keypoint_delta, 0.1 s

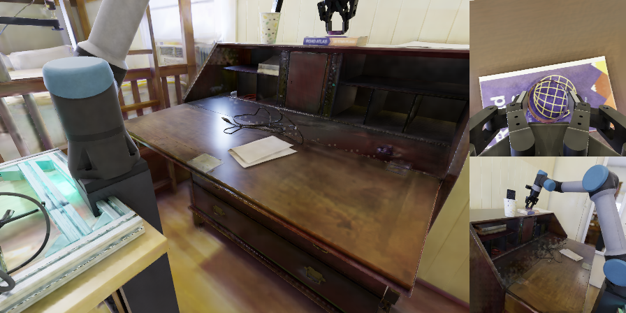R 363 -18 933, 28 94 21, 61 0 -79, 50. Camera 285, 0 47 88, 100 0 0

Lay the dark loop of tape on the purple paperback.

R500501499520500474479500527
